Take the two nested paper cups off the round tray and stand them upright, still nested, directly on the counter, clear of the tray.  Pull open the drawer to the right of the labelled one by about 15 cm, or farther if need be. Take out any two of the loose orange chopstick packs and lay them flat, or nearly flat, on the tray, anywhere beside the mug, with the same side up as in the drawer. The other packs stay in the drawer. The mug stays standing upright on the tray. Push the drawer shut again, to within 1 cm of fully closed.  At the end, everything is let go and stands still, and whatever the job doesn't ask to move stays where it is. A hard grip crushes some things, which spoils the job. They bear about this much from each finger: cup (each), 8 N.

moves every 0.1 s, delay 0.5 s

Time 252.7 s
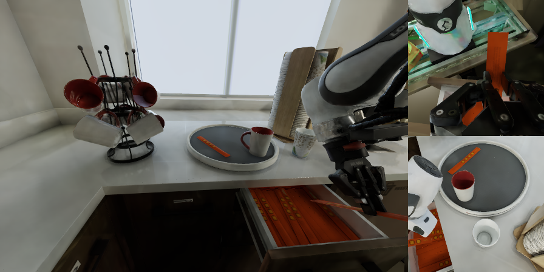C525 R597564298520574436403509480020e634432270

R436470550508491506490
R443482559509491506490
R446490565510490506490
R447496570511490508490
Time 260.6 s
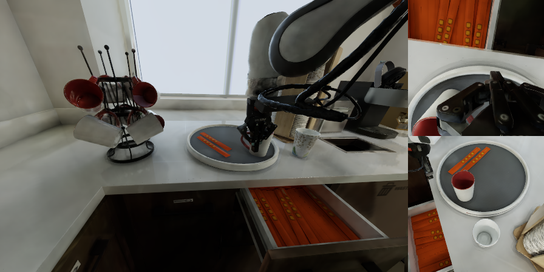C525 R546555343508600497402508480000e621435275

R522525423510501491500
R519526425510500491500
R517531429509500491500
R515535432509500491500
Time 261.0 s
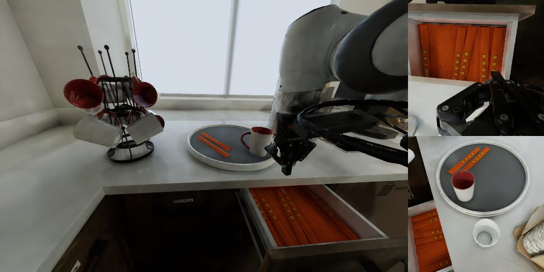C525 R560561319516599498402515488000e634431264

R511550449507501493500
R507565464505501494500
R504571486504501496500
R502572500502501497500
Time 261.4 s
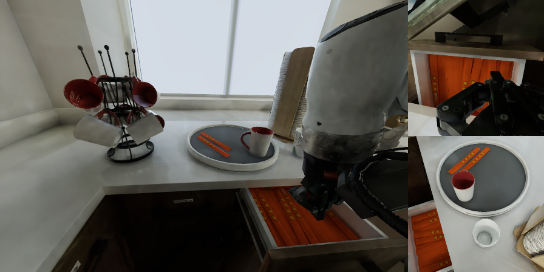C525 R565569294525597503404525489000e636431258

R500559505501501497500
R498546507
R494528507
R493515506
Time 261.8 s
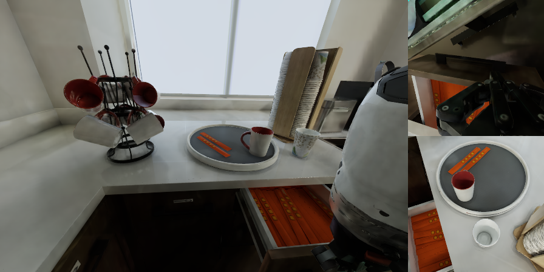C525 R569582277531595509406531490000e628432259

R493506505
R495502505
R496501505
R497501505
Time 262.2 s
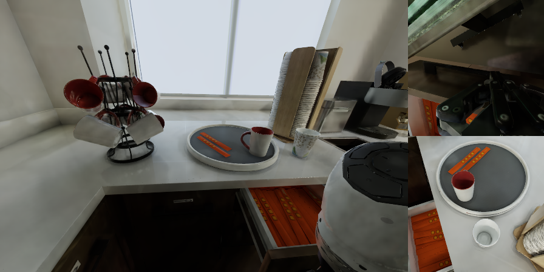C525 R571599277533594509407534490000e611436269

R498501503
R499501502
hold
hold
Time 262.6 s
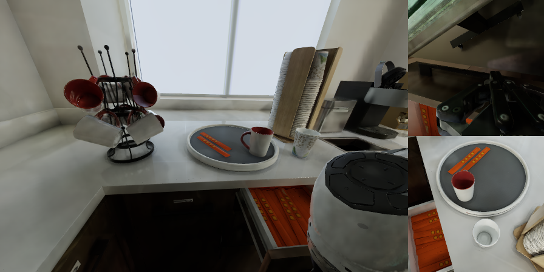C525 R569601278534594508407535490000e607438272

hold
hold
hold
hold
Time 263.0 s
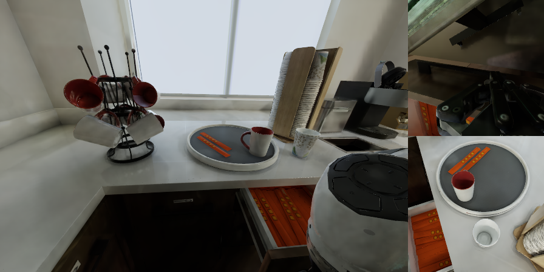C525 R569601279533594510406534491000e607438272

R499500507501500500500
R499500514502499500500
R498500522503499500500
R499500526504499500500
R499500528504499499500
R499500528504499499500
